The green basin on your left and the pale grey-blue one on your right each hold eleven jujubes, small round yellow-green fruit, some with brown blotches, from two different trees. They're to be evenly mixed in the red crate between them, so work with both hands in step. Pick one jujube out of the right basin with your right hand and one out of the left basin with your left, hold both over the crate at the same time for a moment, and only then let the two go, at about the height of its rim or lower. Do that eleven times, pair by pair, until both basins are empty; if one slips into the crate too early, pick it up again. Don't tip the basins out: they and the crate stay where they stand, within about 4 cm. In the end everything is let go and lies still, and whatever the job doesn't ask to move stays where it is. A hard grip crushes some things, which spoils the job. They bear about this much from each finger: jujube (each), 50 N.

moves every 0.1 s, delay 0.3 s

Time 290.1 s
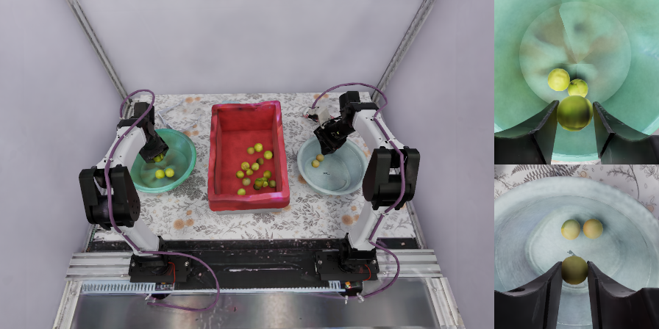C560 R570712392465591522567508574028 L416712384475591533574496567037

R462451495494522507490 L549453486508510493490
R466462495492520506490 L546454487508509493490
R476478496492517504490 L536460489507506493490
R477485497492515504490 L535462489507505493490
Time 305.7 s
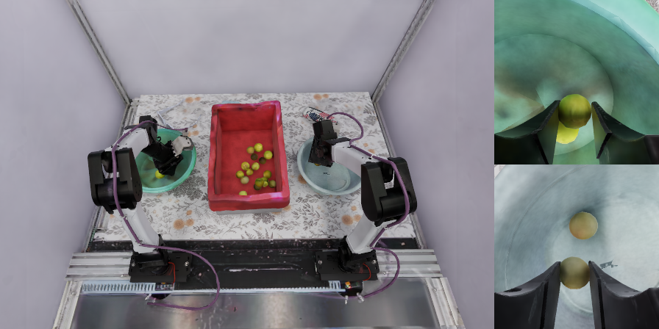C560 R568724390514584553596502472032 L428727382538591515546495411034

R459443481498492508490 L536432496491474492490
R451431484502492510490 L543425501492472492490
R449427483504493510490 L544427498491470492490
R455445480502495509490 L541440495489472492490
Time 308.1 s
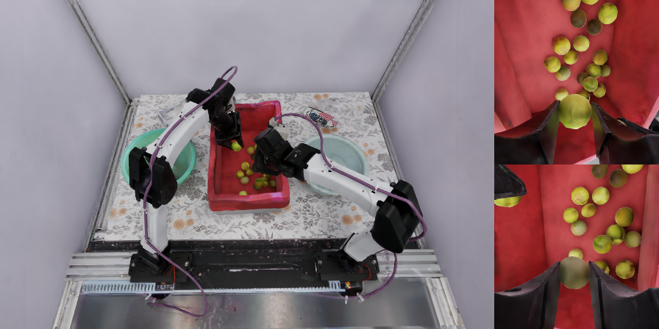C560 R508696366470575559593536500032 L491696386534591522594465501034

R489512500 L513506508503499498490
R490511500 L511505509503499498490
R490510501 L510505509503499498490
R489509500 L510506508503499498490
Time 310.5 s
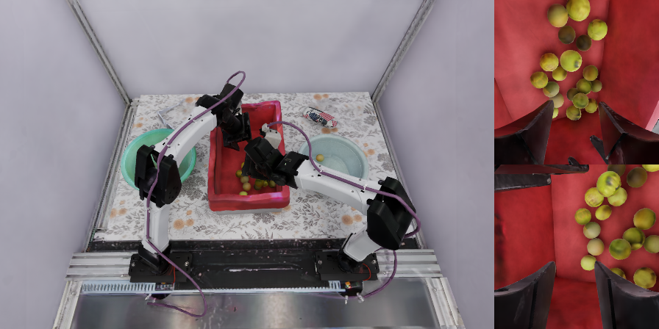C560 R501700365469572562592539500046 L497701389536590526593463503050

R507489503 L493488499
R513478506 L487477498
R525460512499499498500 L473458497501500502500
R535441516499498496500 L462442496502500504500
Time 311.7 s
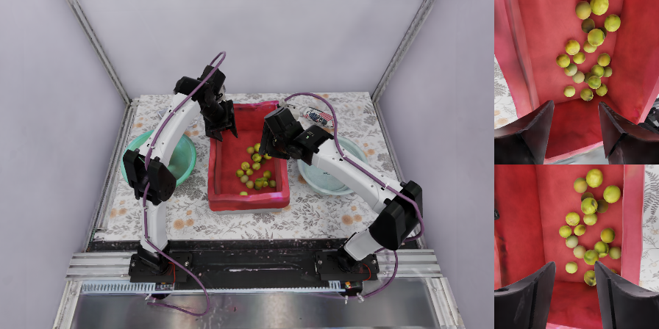C560 R516684374476575562595532499046 L483685389529592526595468505050

R539484511500492496500 L444497489503502508500
R539488511500491496500 L446503489503503508500
R539491512500492496500 L447505492504503507500
R537497512500491496500 L450509494506503507500
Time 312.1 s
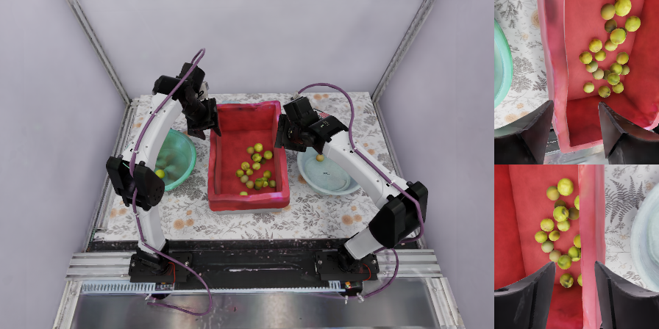C560 R530684380480578559597526498046 L468682387525592530596472505050

R535503512500491496500 L452511497507503507500
R532511512500491495500 L455515499508503507500
R530520512499492495500 L457517501508503507500
R527528513499492495500 L458520503508503507500
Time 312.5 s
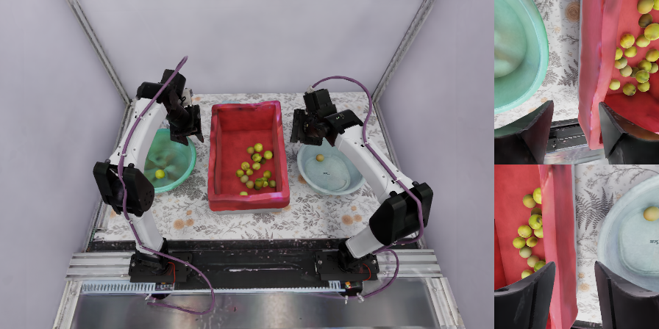C560 R543685386483579559598521500046 L454687384519594528597478506050

R525532514499492495500 L458520504509503507500
R524532515500493496500 L459521504509503507500
R524530517501493496500 L459521504509503507500
R524529518501493496500 L459520505509502507500
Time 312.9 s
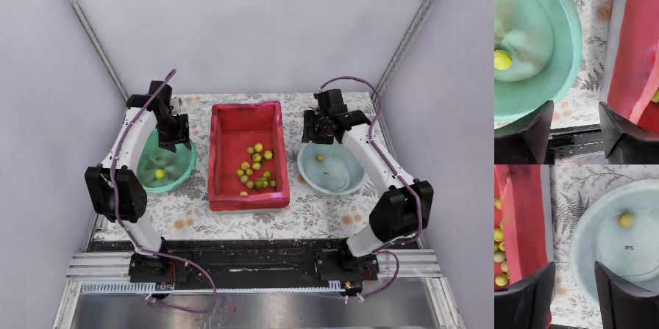C560 R553691389487581557599515502046 L442695382514595529598483506050

R524529518502493496500 L459520505509502508500
R523530517502493496500 L460521504509502508500
R523531516501493497500 L460522503509503508500
R515520514502494498500 L471512504508503506500
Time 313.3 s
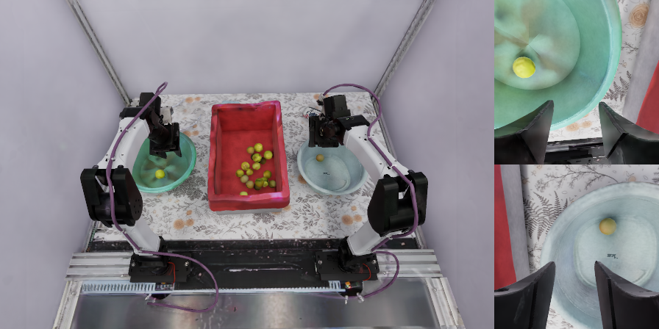C560 R561702392490583554600509504046 L431705382510595531599488505050

R512519514502494499500 L474511504508503506500
R510517511502494499500 L477509503508502506500
R510518511502495499500 L477513500507502506500
R509515508501496499500 L480508499506501505500
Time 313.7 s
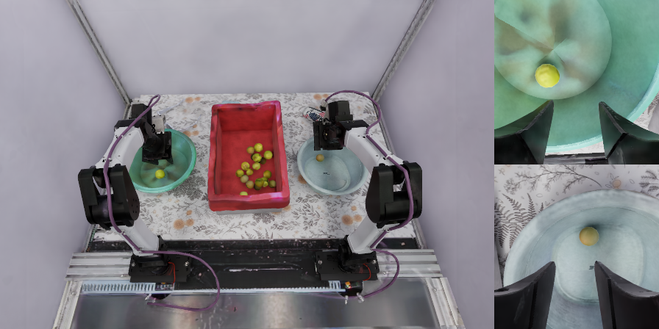C560 R568712396493585553600504507046 L422714381506594533600492505050

R506513506501496500500 L484504501506501505500
R504510506502496500500 L487502501506502504500
R504511505502497501500 L488504498505501504500
R504511504 L488504497504501503500
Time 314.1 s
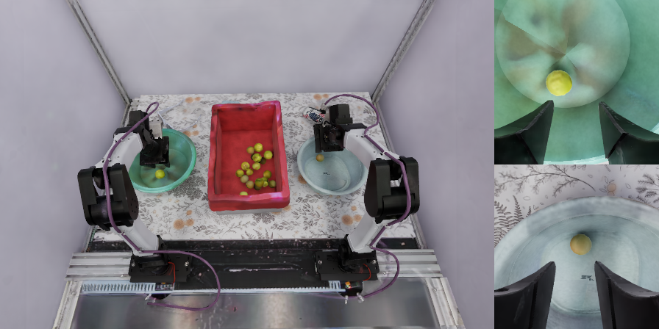C560 R571718398494585553600501509046 L418720381503593535600495504050

R504510504 L488502497504501503500
R504509504501498501500 L488501498505501503500
R503509504 L489502498504501503500
R503509503 L489502497504500503500
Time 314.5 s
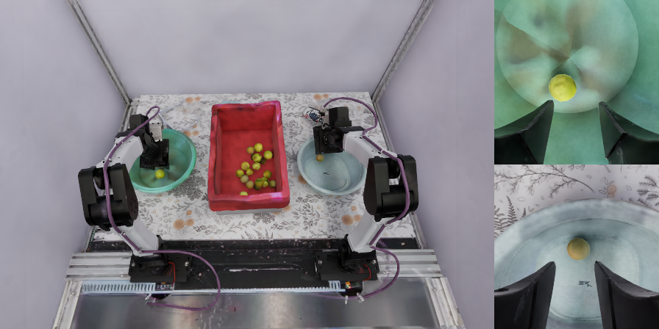C560 R572721398494584554600501510046 L417723380502593536600497503050

R503506503 L490498498504500502500
R503503503 L491496498504500502500
R503501503 L492495499503501502500
R502501502 L493494499503501502500
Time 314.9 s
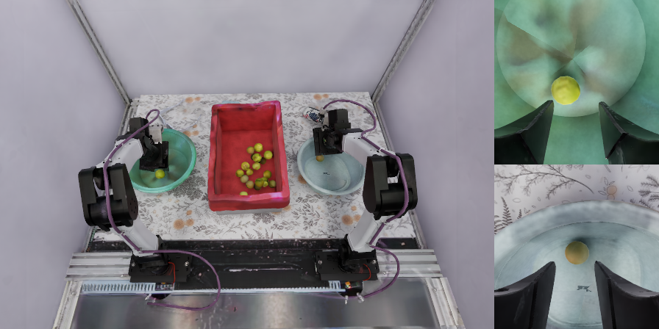C560 R572724399494584554599500510046 L416725380501593537600497503050

R502501501 L493494498503501502500
L493494498503501502500
L494494498503500502500
L496496499
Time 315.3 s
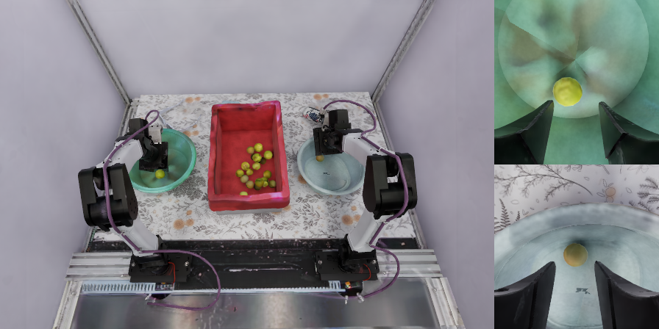C560 R572724399494584554599500510046 L416726380501593538600498503050

L498499500
hold
L500502499
L500502499
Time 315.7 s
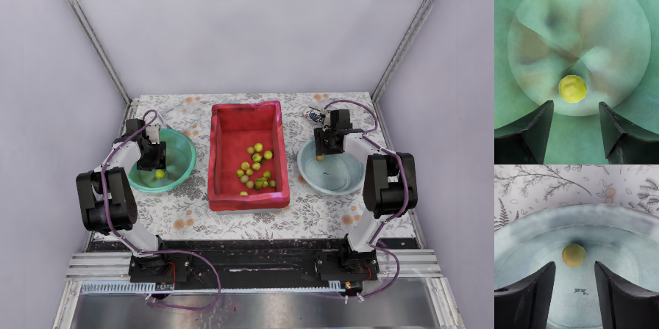C560 R573724399493584554599501512046 L414724380500591541600499503050

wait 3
R500503500 L500504500
R500505501 L499507501
R500508501 L498509502
R500508501 L498509502
R500508501 L499511502
R500507501 L500514501
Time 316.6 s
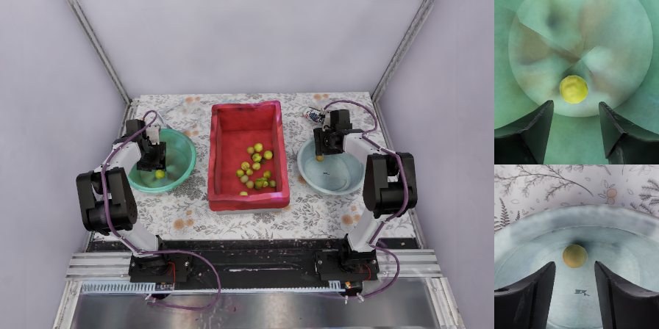C560 R572725399492584554599502512046 L414724380499591541600500503050

R499508502 L500517500
R499508501 L499518501497501499500
R499509502 L499517501
R499509501 L499516502
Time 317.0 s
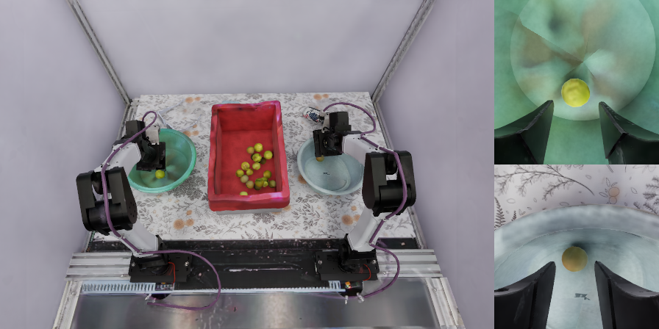C560 R573728399492584554599502512046 L413725380499591542600500503050

R499506502 L500513501
R499506502 L501513501
R499505502 L501515500
R499507501 L502517500
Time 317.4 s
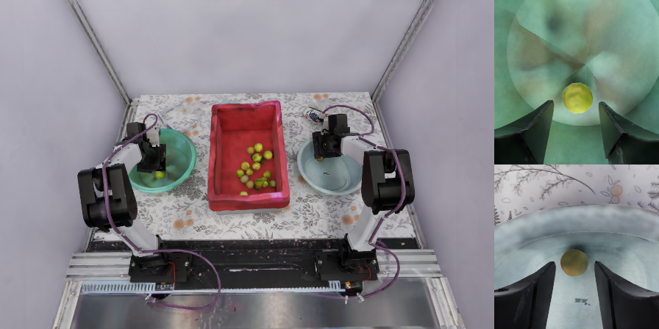C560 R573731399492584553599502512046 L413729380499591541600500503050

R499509500 L502518499
R499509501 L501517500
R499509501 L501516501
R499506502 L501513501
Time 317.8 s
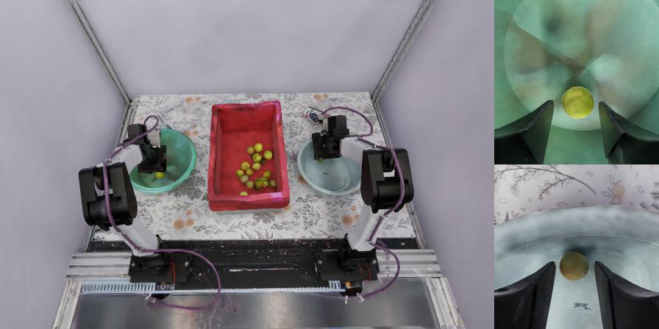C560 R573733399492584554599502512046 L412731380499591541600500503050

R499503502 L501511500
R499500502 L501508500
L502508500
L502508499
